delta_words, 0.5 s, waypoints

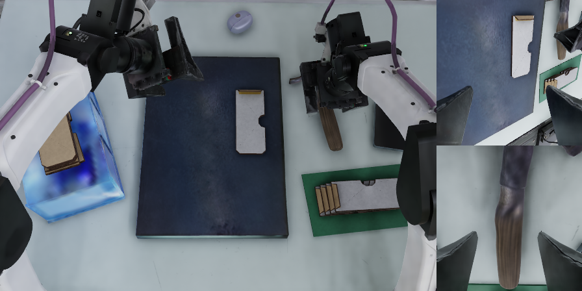R 231 845 446, -4 95 32, 99 0 13, 70. L -73 703 426, 52 75 41, 82 -57 1, 84. Camera 880, 0 92 39, 100 0 0

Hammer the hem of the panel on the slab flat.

R right 1 down 20 away 2 tipaway 0 open 1 L tipaway 0
